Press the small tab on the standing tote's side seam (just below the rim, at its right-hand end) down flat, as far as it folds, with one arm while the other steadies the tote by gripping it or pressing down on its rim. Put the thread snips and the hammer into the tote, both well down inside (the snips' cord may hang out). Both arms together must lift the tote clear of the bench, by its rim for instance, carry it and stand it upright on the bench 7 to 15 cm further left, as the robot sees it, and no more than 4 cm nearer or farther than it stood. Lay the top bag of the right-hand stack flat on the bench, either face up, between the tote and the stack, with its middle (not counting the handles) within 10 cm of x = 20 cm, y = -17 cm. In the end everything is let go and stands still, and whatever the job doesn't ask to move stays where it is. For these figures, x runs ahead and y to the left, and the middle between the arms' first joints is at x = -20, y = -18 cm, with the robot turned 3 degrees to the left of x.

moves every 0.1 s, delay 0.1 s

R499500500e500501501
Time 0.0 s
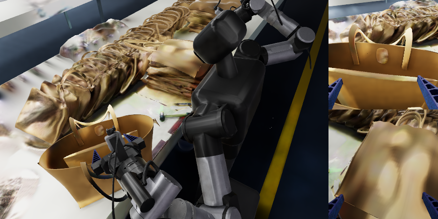C545 R551642532420559509512501599104e647620481 L449641356443525578581499559103e534667305

R498501499499499501500e500503502
R495503497498498502500e499506505
R492504495496498503500e499510507
R489505493495497504500e498513510
R487506491495496504500e497516512
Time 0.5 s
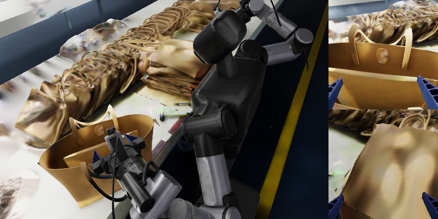C545 R548643531417556505510505599104e647623484 L449641356443525578581499559103e534667305

R484507489494495504500e495518515
R481506487493494505500e494519517
R479506485493493505500e492521519
R476506482493492505500e489522521
R474505478492490505500e486522523
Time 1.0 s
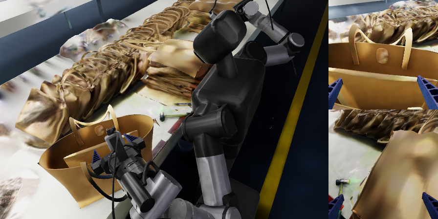C545 R539646524413549491499517599104e643633492 L449641356443525578581499559103e534667305

R473505476492489504500e483521524
R472503474493489503500e480520525
R471502471493488503500e478518526
R471501467494486502500e475516526
R473500465495486501500e472514527
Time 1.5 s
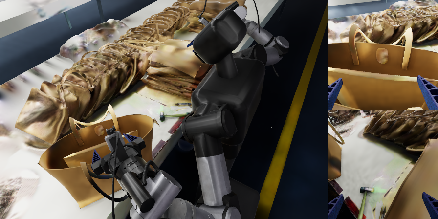C545 R525648511415541467478530593104e634643504 L449641356443525578581499559103e534667305

R474499464497485501500e470511526
R476499462498485499500e468507525
R479499461499485498500e466503525
R482499461501485498500e466499523
R485500462502486496500e465495521
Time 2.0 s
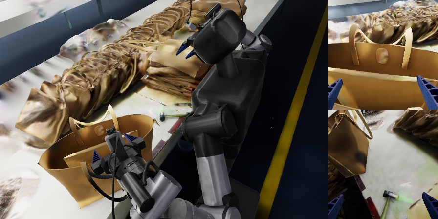C545 R513647492427539444456535583104e617647517 L449641356443525578581499559103e534667305

R488500464504486495500e465490520
R490501466506487495500e466487518
R493502470507488495500e468484515
R496504473508489495500e471482512
R497505478509491494500e473479510
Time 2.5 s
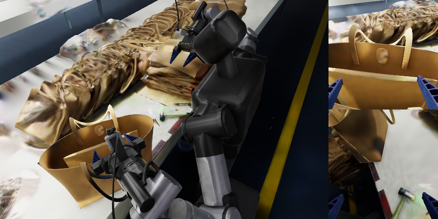C545 R508648474445551433441533574104e600641526 L449641356443525578581499559103e534667305

R499505482510493494500e475477508
R500505486511495495500e478476505
R501506490512495495500e481475503
R501505494512496495500e483473502
R501504498511499495500e487474500
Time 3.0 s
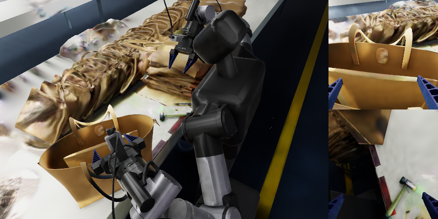C545 R508651467458568439436525572104e589629529 L449641356443525578581499559103e534667305

R501504502511500496500e490475499
R501503504511501497500e493476497
R501502506511502497500e495477497
R501501508510502498500e496479496
R501499509509503498500e498481496
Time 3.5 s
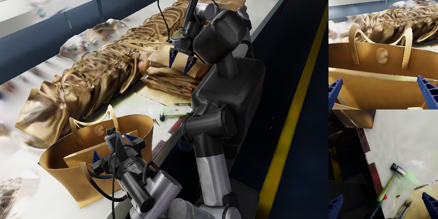C545 R508652468462580454438515577104e584617528 L449641356443525578581499559103e534667305

R501499510509503498500e499482496
R501498510508503499500e501484495
R501497510507504500500e503487496
R501498509506504500500e503489496
R501498508505503500500e503490496
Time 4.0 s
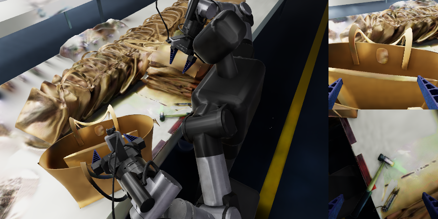C545 R508652473461587468444505582104e584609526 L449641356443525578581499559103e534667305

R501498507504502500500e503492497
R501498506503502500500e502494498
R501499505502502500500e501496498
R501499503e501497499
Re500498499
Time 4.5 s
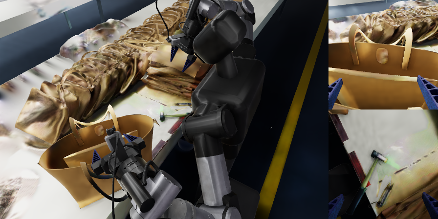C545 R508651476460588474447500585104e585606524 L449641356443525578581499559103e534667305

hold
hold
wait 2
R498500491499498501493 L491497496498496497493
R496500481498495502493 L483494492495492493493
R492500462495490504480 L467488483490485487479
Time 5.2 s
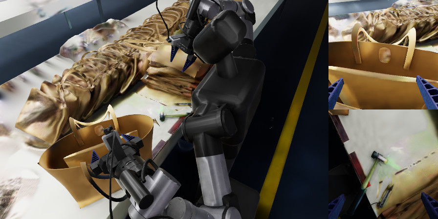C545 R508651474460588473445500584099e584606524 L446640355441529575578497562099e532661303

R489500448493487506483 L453485476486479482482
R488500440492484507472 L447493474484476479475
R487500438491483507479 L445503472484474478484
R487500436491483507471 L448516473484476479482
R487501436491483507480 L451523475486478480489
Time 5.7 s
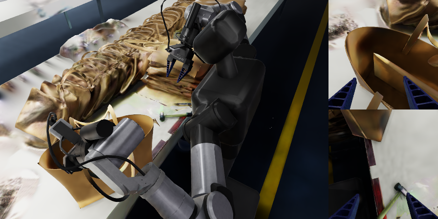C545 R502650445460577451425504566058e570609524 L421638342435566536544494590063e516627297

R488500436491483507471 L465521481490483485490
R488500437490483507479 L477515486493489490495
R488500441491484507475 L490508492497495495500
R489501444492486506484 L498503497
R492501459494490504484
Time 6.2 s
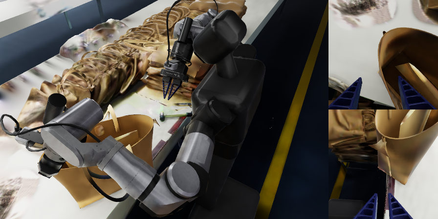C545 R495650413469562428408501540013e548616518 L407645336444582513523500597051e499612304

R494500473496493502491
R496499487498497501500
R499500496
hold
hold
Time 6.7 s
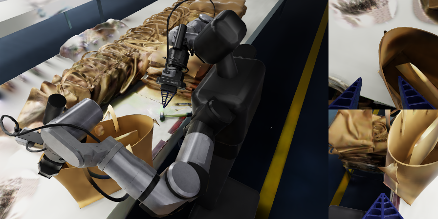C545 R494650403474558423405500532000e540619514 L408645335444582513523500597051e499612304

L494508501
L489516502
L483527504499500500491
L478533506499500500491
L482530504500500499493
L486522503
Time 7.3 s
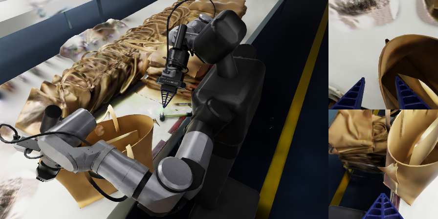C545 R494650403474558423405500532000e540619514 L400657337444582513523500597042e497612305

L492511502500500500460
L498503502500500500460
L499499501500500500475
L499499501499500501493
L499499501500500501493
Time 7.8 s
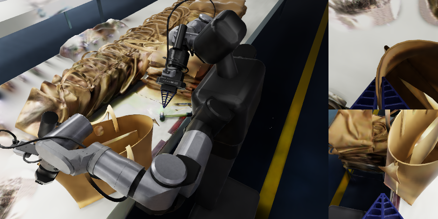C545 R494650403474558423405500532000e540619514 L397661337445582513522500598008e495611307

L500499501500501500493
hold
hold
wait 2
R496505493
R493509485500499500500
